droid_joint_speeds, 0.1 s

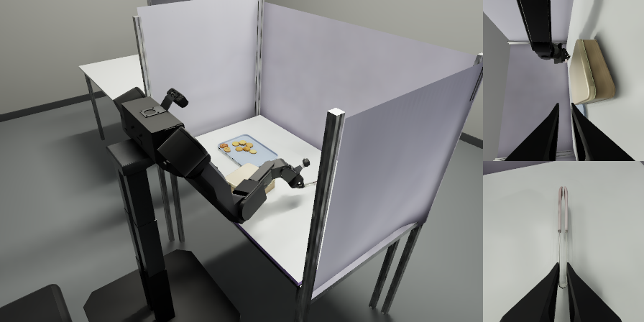R joints -31 2 23 -66 -11 -36 54, 591 -171 50, 63 -18 -76, -28 -96 -1, 12. L joints 17 -49 -83 109 -61 23 -35, 292 94 110, 80 -59 -8, -7 3 -100, 18. Camera -396 -1059 1075, 49 67 -56, 81 -59 0

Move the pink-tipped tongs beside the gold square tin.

[0.24, 0.11, 0.05, -0.36, 0.01, 0.01, 0.11, 1.00, 0.00, 0.00, 0.00, 0.00, 0.00, 0.00, 0.00, 0.82]
